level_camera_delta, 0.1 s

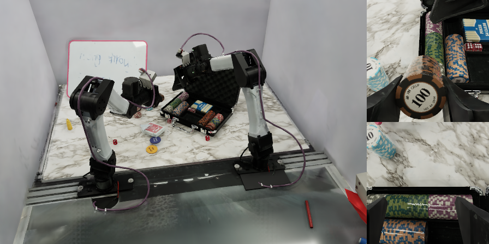R -23 804 1284, -77 52 37, 51 16 85, 76. L -121 790 1161, 52 17 84, 85 -1 -53, 40. Camera 928, 0 63 78, 100 0 0

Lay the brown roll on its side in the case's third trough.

R482468467470498509499 L500500500500500500460
